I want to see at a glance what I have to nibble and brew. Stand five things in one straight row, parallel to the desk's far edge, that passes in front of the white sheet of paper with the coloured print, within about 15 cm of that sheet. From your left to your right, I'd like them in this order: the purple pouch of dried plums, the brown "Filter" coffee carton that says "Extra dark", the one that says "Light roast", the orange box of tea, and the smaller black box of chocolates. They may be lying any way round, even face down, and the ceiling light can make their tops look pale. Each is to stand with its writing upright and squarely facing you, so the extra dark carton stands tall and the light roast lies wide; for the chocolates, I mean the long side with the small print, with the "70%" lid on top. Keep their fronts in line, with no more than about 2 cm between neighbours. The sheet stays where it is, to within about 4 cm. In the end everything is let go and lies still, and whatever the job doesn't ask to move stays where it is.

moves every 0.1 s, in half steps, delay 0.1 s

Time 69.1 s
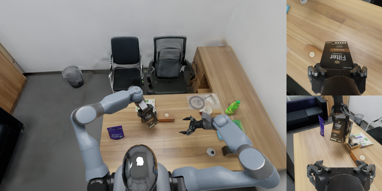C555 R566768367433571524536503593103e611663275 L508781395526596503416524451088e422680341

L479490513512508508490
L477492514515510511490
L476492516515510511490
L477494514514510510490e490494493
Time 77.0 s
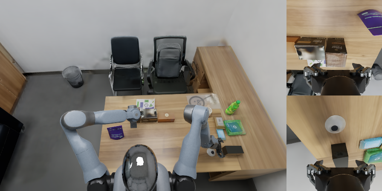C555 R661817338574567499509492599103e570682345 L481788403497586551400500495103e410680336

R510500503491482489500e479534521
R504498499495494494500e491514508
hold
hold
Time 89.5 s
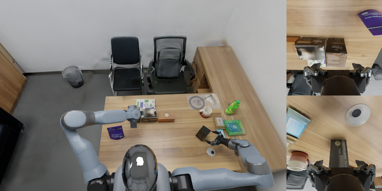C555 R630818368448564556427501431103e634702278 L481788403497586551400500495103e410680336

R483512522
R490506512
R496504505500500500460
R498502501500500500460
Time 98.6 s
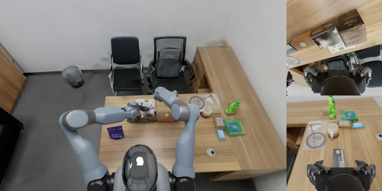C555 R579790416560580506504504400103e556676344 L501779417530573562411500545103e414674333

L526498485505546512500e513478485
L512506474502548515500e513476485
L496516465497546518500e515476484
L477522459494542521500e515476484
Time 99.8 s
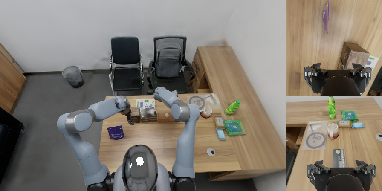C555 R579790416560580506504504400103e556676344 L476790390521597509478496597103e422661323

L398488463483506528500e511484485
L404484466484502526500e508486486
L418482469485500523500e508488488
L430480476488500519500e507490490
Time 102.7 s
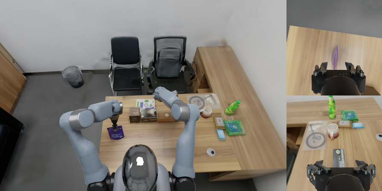C555 R579790416560580506504504400103e556676344 L442804375490599488481510598060e422664327

L499508496500500500460
L499504498500500500460
L501502498500500500460
L501500498500500500469
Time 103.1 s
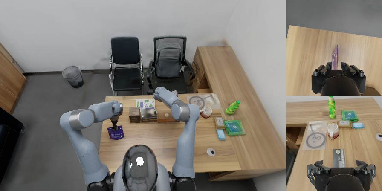C555 R579790416560580506504504400103e556676344 L442805374490599488481510598025e422665328

L501500498500498500481
L499500498500498500493
L498500499
hold
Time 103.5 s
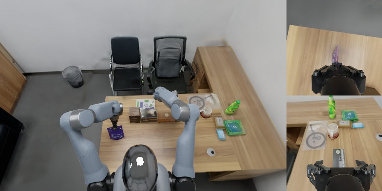C555 R579790416560580506504504400103e556676344 L442805374490599488480510598004e422665328

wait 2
L499496502
L499492502
L500468500
L499444502
L504438520502504501497
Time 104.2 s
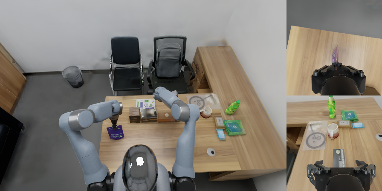C555 R579790416560580506504504400103e556676344 L442801374490599487480511597004e422663326

L508442534
L506466527
L504486516
hold
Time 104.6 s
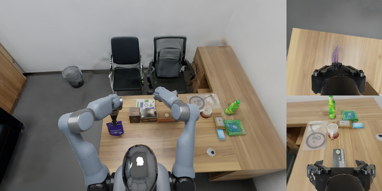C555 R579790416560580506504504400103e556676344 L443792378489599488482510598004e424660323

hold
L505500512500502500497
L508502523501504498497
L508504530501504498497
L508504530500504500497
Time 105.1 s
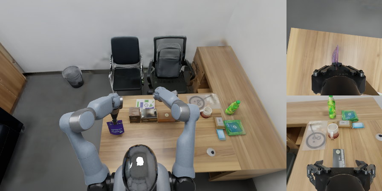C555 R579790416560580506504504400103e556676344 L443792381490599489483510598004e425661324

L510504530500504500497
L510502530501504498497e492520520
L506502527e485520516
L509504526501502498497
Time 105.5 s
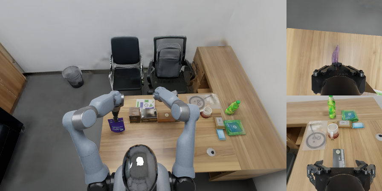C555 R579790416560580506504504400103e556676344 L444793386490599489486509599004e426664328

L510506528
L510506530501504498497
L508506530
L508506530500504500497
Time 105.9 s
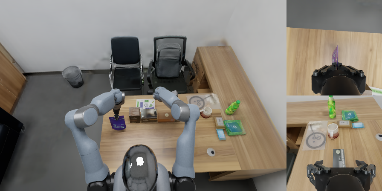C555 R579790416560580506504504400103e556676344 L446794392490599489488509599004e426667332

L510506530e492526520
L510504530500504500497e485528521
L508504521
L508504521501502498497
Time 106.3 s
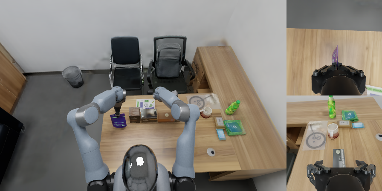C555 R579790416560580506504504400103e556676344 L447795397490599490491510599004e425671335

L509506526501504498497
L510506530
L508506530500504500497
L507506531e494528519
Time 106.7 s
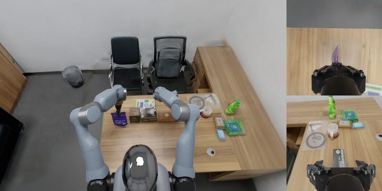C555 R579790416560580506504504400103e556676344 L448797402490599490494509599004e427675338

L510506530e490532520
L511506526501502498497
L507510525
L508516523
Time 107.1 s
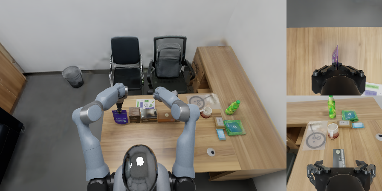C555 R579790416560580506504504400103e556676344 L450798407490599490496509599004e427680342

L508520523500502500497
L506516521e495530517
L504520514e488530513
L505526506
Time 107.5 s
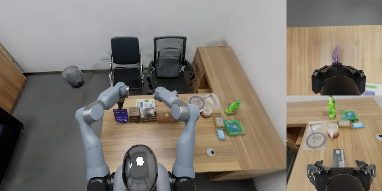C555 R579790416560580506504504400103e556676344 L450802412489599491497509600004e428684345

L504520501
L501508502
L501502502500502500540
L501500502500502500540e491506501
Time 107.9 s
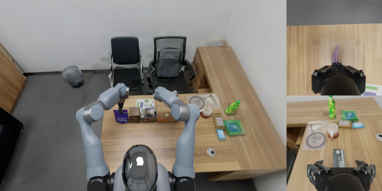C555 R579790416560580506504504400103e556676344 L451805412490599490497509600007e427687346

L502500501500500500540e491506501
L502502499501500498529
L502502499500500500517
L501502498500500500508
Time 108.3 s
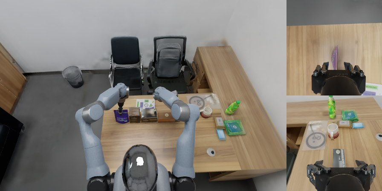C555 R579790416560580506504504400103e556676344 L451805412490599491498509600054e426687346

hold
hold
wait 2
L502486501
L503470503
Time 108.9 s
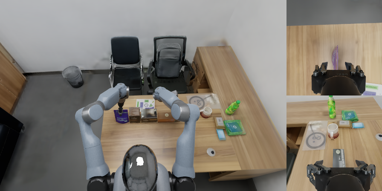C555 R579790416560580506504504400103e556676344 L451804412490599491498509600059e426687346

L508430509
L511400512
L510384516502500501540
L507386512502500501540
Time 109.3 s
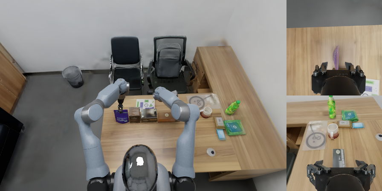C555 R579790416560580506504504400103e556676344 L452790412490599490498510599064e428681343

L503388511502500499533
L500388508502500499515
L500416508502500501505
L502446507
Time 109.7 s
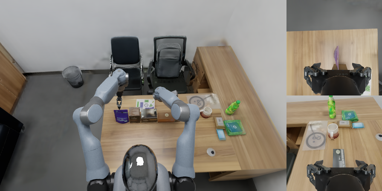C555 R579790416560580506504504400103e556676344 L453769413490599490498510599102e430674339

L499476502
L497490503
L498496501
hold
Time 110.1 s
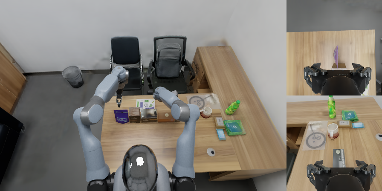C555 R579790416560580506504504400103e556676344 L454764414490599490498509600103e431672338

hold
hold
hold
hold
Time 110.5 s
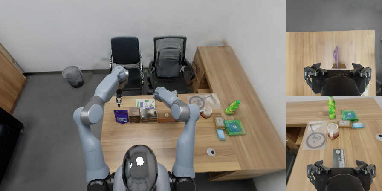C555 R579790416560580506504504400103e556676344 L453764414490599490498510600103e431672338

hold
hold
hold
hold
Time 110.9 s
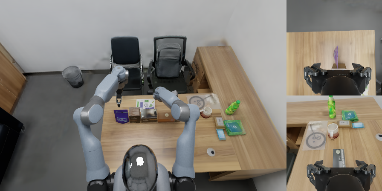C555 R579790416560580506504504400103e556676344 L453764414490599490498510600103e431672338

hold
hold
hold
hold
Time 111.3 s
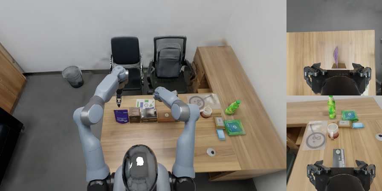C555 R579790416560580506504504400103e556676344 L453764414490599490498509600103e431672338

done
